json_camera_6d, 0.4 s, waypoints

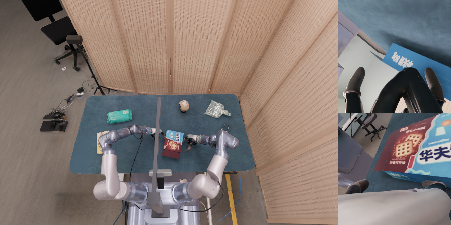R 125 259 1391, -70 69 16, -22 -43 87, 97, tips -10 68 139, -19 154 143, -23 81 89, -39 73 79, -55 74 71. L -67 226 1392, 60 80 6, 42 -38 82, 96, tips 29 66 138, 42 150 141, 34 79 81, 48 76 68, 58 79 49. Camera 1383, 1 -51 -86
{"right": {"position": [0.125, 0.259, 1.391], "rotation": [-0.674, -0.580, -0.457, -0.222, -0.431, 0.875], "gripper": 0.097, "thumb": [-0.010, 0.068, 0.139], "index": [-0.019, 0.154, 0.143], "middle": [-0.023, 0.081, 0.089], "ring": [-0.039, 0.073, 0.079], "little": [-0.055, 0.074, 0.071]}, "left": {"position": [-0.067, 0.226, 1.392], "rotation": [-0.677, 0.470, 0.567, 0.423, -0.383, 0.821], "gripper": 0.096, "thumb": [0.029, 0.066, 0.138], "index": [0.042, 0.150, 0.141], "middle": [0.034, 0.079, 0.081], "ring": [0.048, 0.076, 0.068], "little": [0.058, 0.079, 0.049]}}

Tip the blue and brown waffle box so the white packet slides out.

{"right": {"position": [0.101, 0.248, 1.358], "rotation": [-0.643, -0.503, -0.577, -0.259, -0.566, 0.783], "gripper": 0.096, "thumb": [-0.010, 0.068, 0.139], "index": [-0.019, 0.154, 0.143], "middle": [-0.023, 0.081, 0.089], "ring": [-0.039, 0.073, 0.079], "little": [-0.055, 0.074, 0.071]}, "left": {"position": [-0.053, 0.224, 1.363], "rotation": [-0.643, 0.388, 0.660, 0.449, -0.507, 0.736], "gripper": 0.096, "thumb": [0.029, 0.066, 0.138], "index": [0.042, 0.150, 0.141], "middle": [0.034, 0.079, 0.081], "ring": [0.048, 0.076, 0.068], "little": [0.058, 0.079, 0.049]}}
